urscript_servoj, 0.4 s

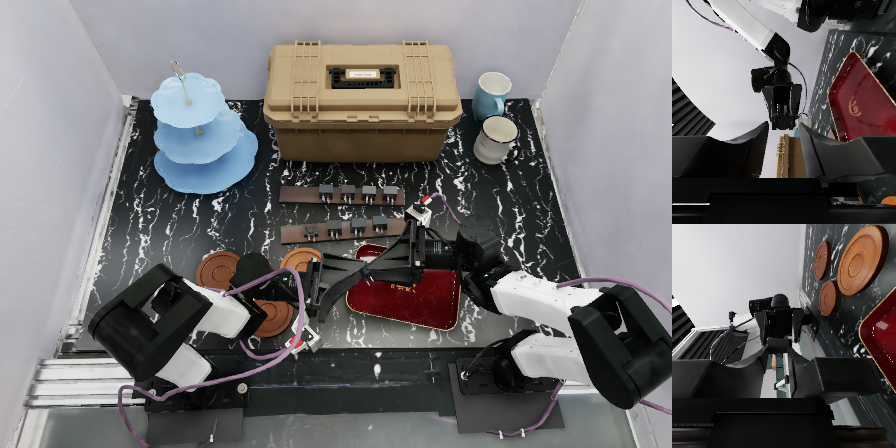R joints 29 71 17 45 -53 86, 171 -40 180, 16 98 -9, -4 -9 -100, 30. L joints -41 87 13 80 58 85, 161 -6 177, -16 -99 6, -2 -6 -100, 48. Camera -164 50 946, 49 -3 -87, -5 -100 0
servoj([0.4993, 1.2409, 0.3052, 0.7869, -0.9188, 1.5065]) # right
rq_move(171) # right
servoj([-0.7158, 1.5246, 0.2309, 1.3889, 1.0075, 1.4815]) # left
rq_move(119) # left

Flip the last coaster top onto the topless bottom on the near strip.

servoj([0.4216, 1.1590, 0.3281, 0.5858, -0.9713, 1.4106]) # right
rq_move(202) # right
servoj([-0.5986, 1.4038, 0.1065, 1.4135, 1.1212, 1.4476]) # left
rq_move(117) # left
